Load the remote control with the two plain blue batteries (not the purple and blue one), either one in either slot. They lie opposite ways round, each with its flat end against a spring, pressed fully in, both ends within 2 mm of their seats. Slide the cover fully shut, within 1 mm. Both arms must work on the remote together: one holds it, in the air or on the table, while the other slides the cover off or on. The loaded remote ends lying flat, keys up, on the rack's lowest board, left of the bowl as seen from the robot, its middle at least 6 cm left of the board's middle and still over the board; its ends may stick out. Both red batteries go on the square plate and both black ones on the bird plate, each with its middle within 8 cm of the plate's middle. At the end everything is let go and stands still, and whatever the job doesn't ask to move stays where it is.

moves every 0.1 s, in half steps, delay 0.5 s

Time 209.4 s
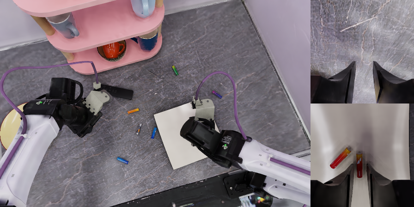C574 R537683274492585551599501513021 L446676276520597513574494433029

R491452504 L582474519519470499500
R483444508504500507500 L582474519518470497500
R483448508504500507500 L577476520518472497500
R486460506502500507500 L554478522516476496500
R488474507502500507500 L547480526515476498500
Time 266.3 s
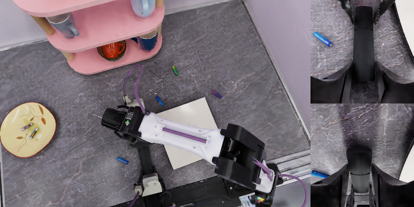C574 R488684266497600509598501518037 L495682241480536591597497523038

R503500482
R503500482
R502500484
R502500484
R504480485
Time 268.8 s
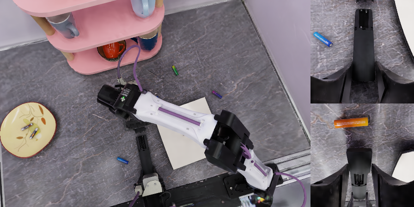C574 R484682279498599511597499522037 L495682241480536591597497523038

R498510516497506503490
R498508516497506503490
R498508516497506503490
R498508514497506503490
R497504510
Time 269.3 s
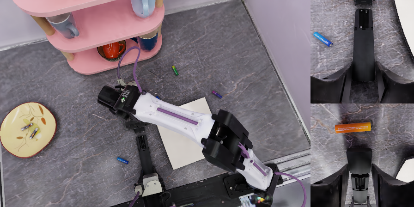C574 R484684279498599511597499522037 L495682241480536591597497523038

R495498503
R494498498
R497498497
R497498497
hold
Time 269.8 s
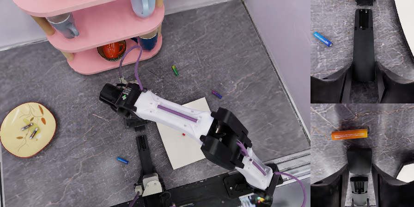C574 R485686281498599510598500520037 L495682241480536591597497523038

R499498498500500500514
R499498498500500500514
R498498499500500500513
hold
hold
hold
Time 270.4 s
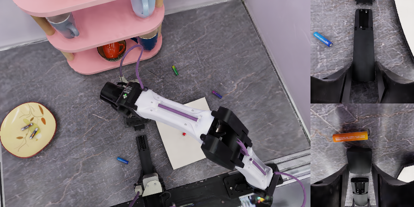C574 R484686281497599510598501520037 L495682241480536591597497523038

R498496499
R499472498501496502500
R497448497501492502500
R496426491503476503500
R495412482505462504500
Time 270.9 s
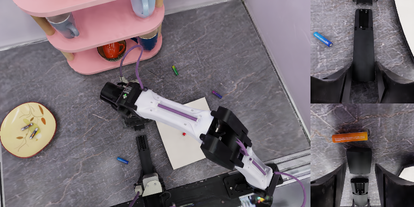C574 R484686281497599510598501520050 L495682241480536591597497523038

R495420459505450504500
R494426440507442504500
R487436428509440507500
R482442426509438511500
R484460425509440511480
R485480427510440509480
R480494430510442509485
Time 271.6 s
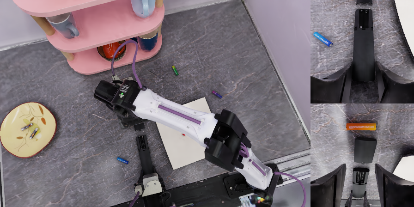C574 R482678278495599510594501535050 L495682241480536591597497523038

R474496432511442512500
R472494436511444513500
R476488445510450515500
R479482457510458515500
R484478475508470515500
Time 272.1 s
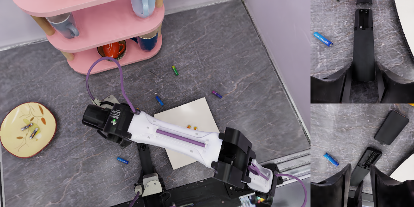C574 R478674263488599510576502565031 L495682241480536591597497523038

R485478481507474512500
R488478482507478512500
R491480481506478510500
R491482479506478510500
R491480479506480510500
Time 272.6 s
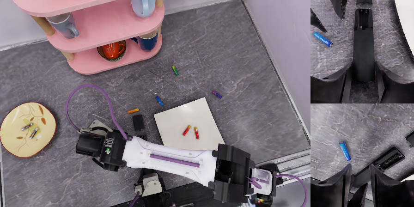C574 R474677251483598510555502583031 L495682241480536591597497523038

R491482481506480510500
R493482481506480510500
R494480486506484510500
R496480491504488509500
R497476495504492509500
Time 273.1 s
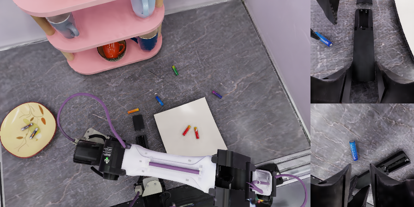C574 R472678248480598509547501588031 L495682241480536591597497523038

R499476498504492509500
R501476498504494507500
R501476498504494507500
R498476499502494507500
R496482499502496507500
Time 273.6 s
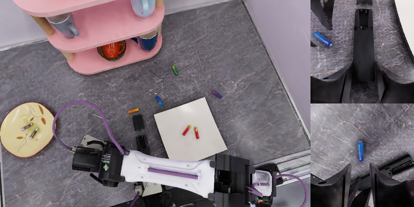C574 R471678246479597509543501590031 L495682241480536591597497523038

R498496501
R502506501
R502510501
R502506501
R500504500
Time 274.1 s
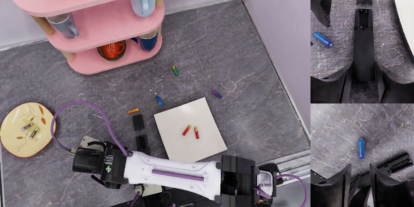C574 R471675246475596509540502591031 L495682241480536591597497523038

R500504500
R500504500
R500504500
R500504500
R500504500
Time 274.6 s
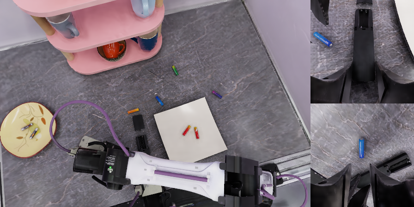C574 R471675246474596509540502592031 L495682241480536591597497523038

R503522503
R503536505
R505540505501502498500
R502538507
R498534508
R498536508
R500536508
R502536509
R502536509
R502540509
R502536507
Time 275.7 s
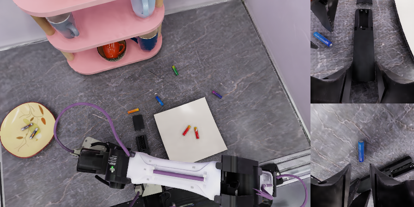C574 R472680245474596509540502592031 L495682241480536591597497523038

R502532507
R505526505
R504522507
R506522508499502496500
R506522508500502494500
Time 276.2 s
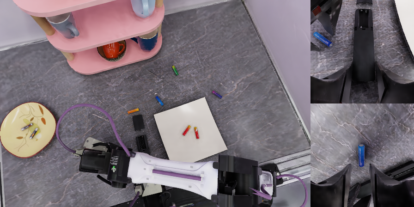C574 R471683245473596510540502592031 L495682241480536591597497523038

R507520504500502494500
R505514504
R503504505
R503502505
R503502505
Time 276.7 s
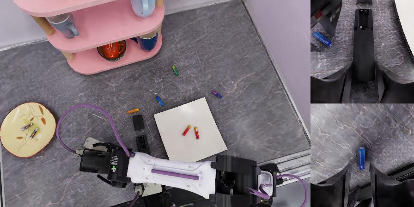C574 R471685245474596509540502592031 L495682241480536591597497523038

R503502505
R503502505
R503502505
R503502505
R503502505
R503502505
R503502505
R503502505500502500470
R503502505500502500470
R502502501498500499480
R500502494498500499492
R500502494498500499492
R500502494498500499492
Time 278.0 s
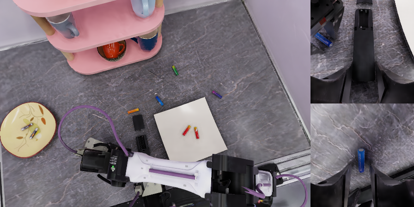C574 R472686246475596510540501592021 L495682241480536591597497523038

R502482494496506499492
R502460494493514496492
R504442495488528492492
R501424496484540491492
R504416501481548493492
R515416504480552490492
R535432510479554488492
R546444515477554485492
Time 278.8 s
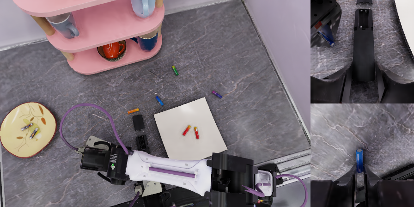C574 R473685246478597510544501590009 L495682241480536591597497523038

R553466519479554486492
R550472522480554488492
R543482523482554491492
R546492519482552491492
R537486508487538494492
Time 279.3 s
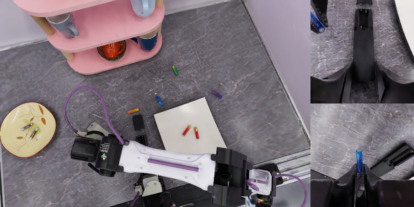C574 R475675249487599506568505573009 L495682241480536591597497523038

R531484507488536497492
R522476504490532499492
R522476504490532499492
R515470506493526502492
R513470506495522503492
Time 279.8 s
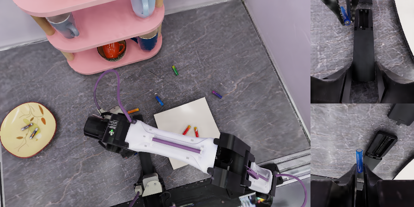C574 R484679257498600499588502548009 L495682241480536591597497523038

R510470503497520503492
R512472501497520503492
R515476504498520501492
R515476506496520501492
R512474508497518503492
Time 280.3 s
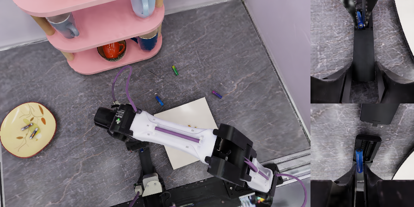C574 R487681259502600494594500534009 L495682241480536591597497523038

R515472506498514501492
R515472504500510500492
R518468503502508499492
R518466503502506499492
R518468503
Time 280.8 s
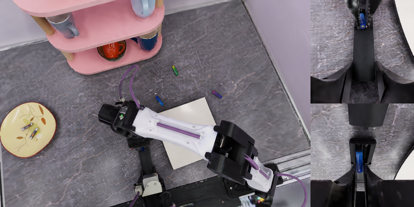C574 R488682259502600491597501525009 L495682241480536591597497523038

R518466503
R518468503
R516474502
R506486500
R495498496
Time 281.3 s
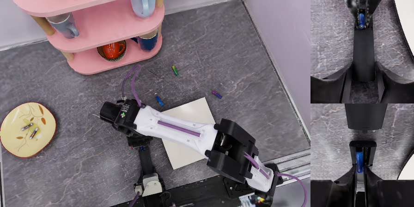C574 R488683259501599490598502521009 L495682241480536591597497523038

R491504495
R491504495
R490504497
R492504498
R492504500
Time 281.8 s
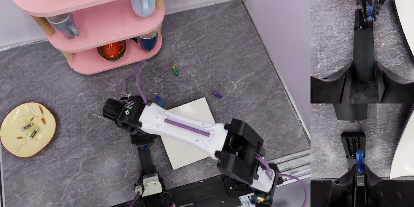C574 R491678260502600491598500519009 L495682240480536591597497522038

R492504500
R494504498
R494504498
R496504499
R497504497
R499504498
R499502498
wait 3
R499512498
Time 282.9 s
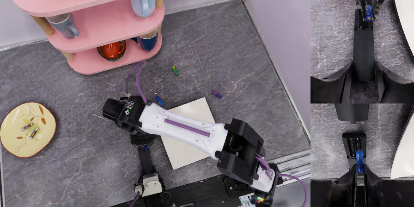C574 R491678261501600491598500519009 L495682240480536591597497522038

R497520495501498498492
R497528495
R499530496
R502530501
R505528505
R502522513
R503518518
R503514518
R502512513
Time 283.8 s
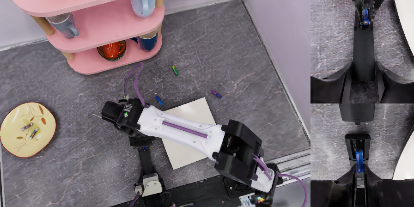C574 R490681260501600491598501520009 L495682240480536591597497522038

R502514513
R502512513
R502512513
R502512513
R502512513
R501512513
R495502509
R496498507
R496498507
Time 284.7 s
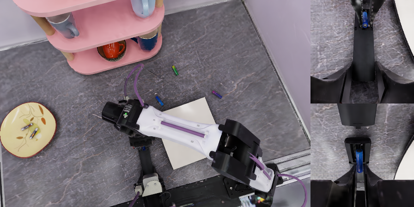C574 R490682260501600491598500520009 L495682240480536591597497522038

R496498507
R496498507
R496498505
R497498503
hold
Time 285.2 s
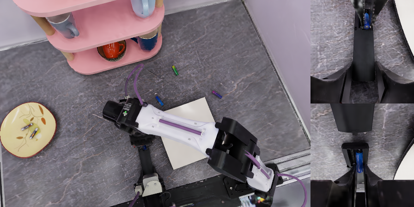C574 R490684260503599490598499520009 L495682240480536591597497522038

hold
R498498499502500501514
R498498499502500501511
R498498499500500500510
R504496495
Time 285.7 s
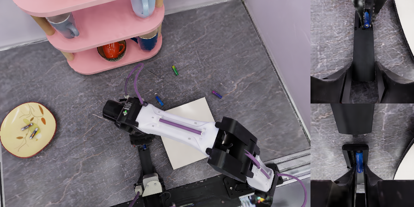C574 R490684261503600491598499520009 L495682240480536591597497522038

R505496491
R505494491
R505494481504500501500
R506492473510500503500
R507492467513500504500
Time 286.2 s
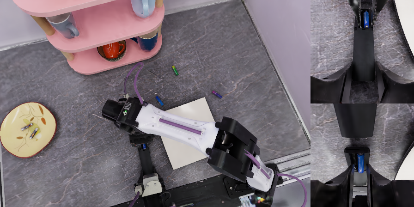C574 R489684262502600493598500520020 L495682240480536591597497522038

R509490469513500504500
R504488472513500504500
R507490469512502503500
R510490474515502504500
R513488470515502504500
R511488468512502503500
R510492472508502502500
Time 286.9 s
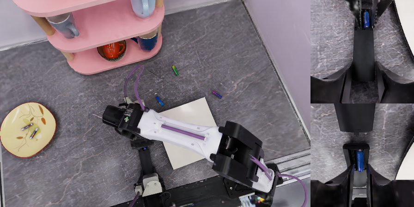C574 R490684260501600498598499521020 L495682240480536591597497522038

R509492482
R510492493504504501500
R510492494
R510492494
R510492494
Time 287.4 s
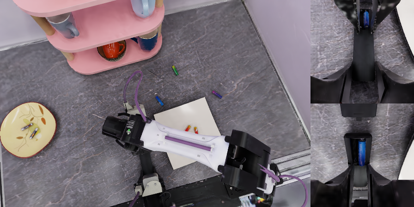C574 R490683256499600506598500522020 L495682240480536591597497522038

R509492496
R505492495
R501494498
hold
hold
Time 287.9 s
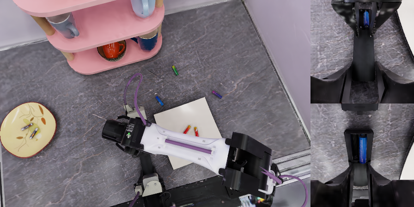C574 R491683256499600506598500521020 L495682240480536591597497522038

hold
hold
R500500500499500502488
R500500500499500502488
R500500500499500502491
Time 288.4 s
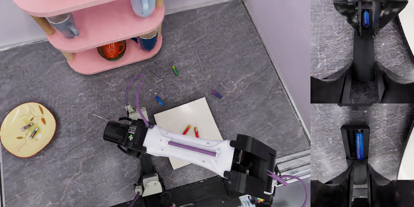C574 R491682255499600508598500520020 L495682240480536591597497522038

hold
R496498501
hold
hold
hold
R499498512
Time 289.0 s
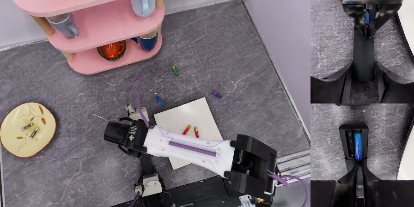C574 R492682255499600508598500520005 L495682240480536591597497522038

R498498522501502498500
R496498520
R495498524
R494498527
R494500529
R494504529
R496512528
R497518524499496496500
R501526519498496493500
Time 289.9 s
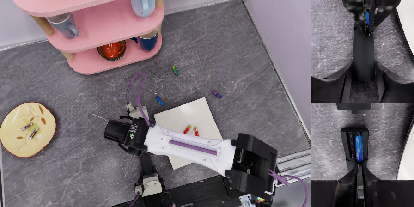C574 R491682257498600508598501519005 L495682240480536591597497522038

R501528517498496493500
R501526513498496493500
R499522510498498493500
R497522510500498494500
R497520510499498496500
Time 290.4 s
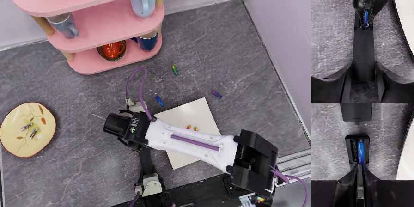C574 R490681260496600509598503518005 L495682240480536591597497522038

R499520510499498496500
R497520510499498496500
R497520510
R499520510
R499518510
R499518510
R499518510
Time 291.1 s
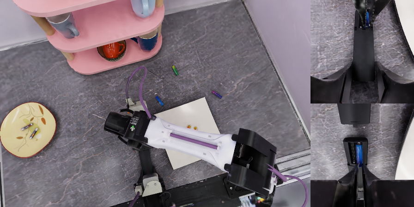C574 R490681261497600508598501520005 L495682240480536591597497522038

R499518510
R500518508
R499518510
R500518508
R499518510
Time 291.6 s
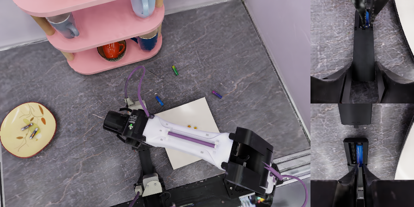C574 R490681261498600506598501521005 L495682240480536591597497522038

R499518510
R499518510
R499518512
R498518516
R496518520
R496520522
R496518522
R496518522504502499500
R496504513
R497504510
R500504508
R500502508
R500502508
R500502508
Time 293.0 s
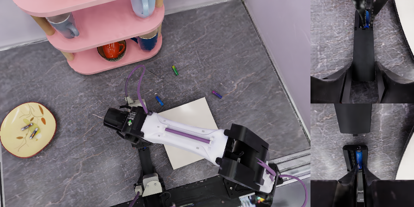C574 R490684263498600505598500520005 L495682240480536591597497522038

R500502508
R500502506
R500502506
R500502506
R500502506
R498502506
R498502506
R498502506
R498502506
R498502506
R500480506
R500456506504498499500
R506430524502490499500
R512406530496482499500
R529420546490476497500
R545446552488474492500
R551472546486472490500
R548488545484470489525
R539492544485468494525
